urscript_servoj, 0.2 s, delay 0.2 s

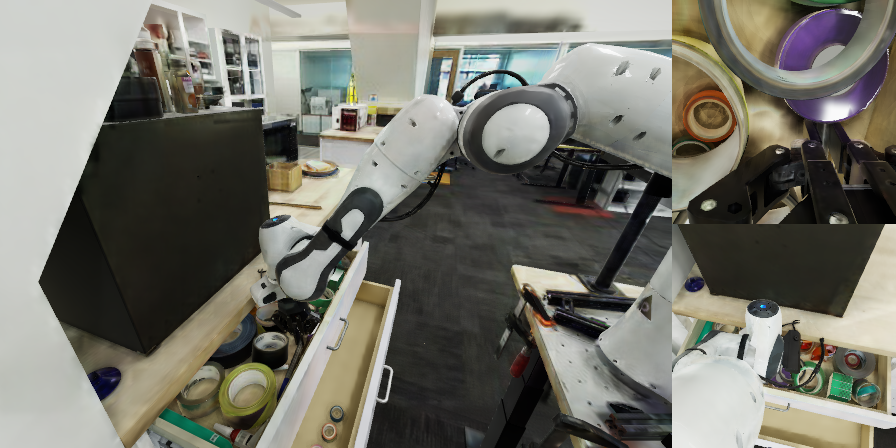R joints -3 70 4 -75 -5 138 -94, 657 12 -134, -15 1 -99, -98 -12 15, 14. Camera 420 471 469, 27 -85 -45, -95 -32 3
servoj([-0.0498, 1.2249, 0.0769, -1.3043, -0.0952, 2.4045, -1.6323])
rq_move(215)

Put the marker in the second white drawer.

servoj([-0.0493, 1.1930, 0.0760, -1.3313, -0.0917, 2.3996, -1.6330])
rq_move(254)
